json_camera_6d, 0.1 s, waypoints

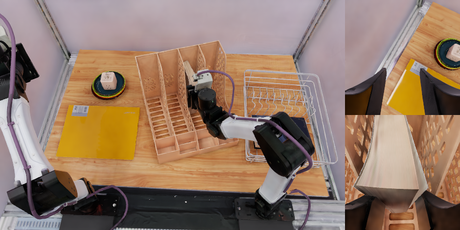R 87 -92 1009, -24 -67 70, 97 -22 11, 39. L -457 -134 767, -39 -45 80, 89 -40 21, 45. Camera 953, -2 -52 -85
{"right": {"position": [0.087, -0.092, 1.009], "rotation": [-0.077, -0.708, -0.702, 0.969, -0.219, 0.115], "gripper": 0.039}, "left": {"position": [-0.457, -0.134, 0.767], "rotation": [-0.222, -0.802, -0.555, 0.893, -0.395, 0.214], "gripper": 0.045}}

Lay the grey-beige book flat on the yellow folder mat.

{"right": {"position": [0.095, -0.099, 0.946], "rotation": [-0.092, -0.711, -0.697, 0.965, -0.238, 0.115], "gripper": 0.000}, "left": {"position": [-0.457, -0.135, 0.767], "rotation": [-0.221, -0.802, -0.556, 0.895, -0.393, 0.210], "gripper": 0.045}}
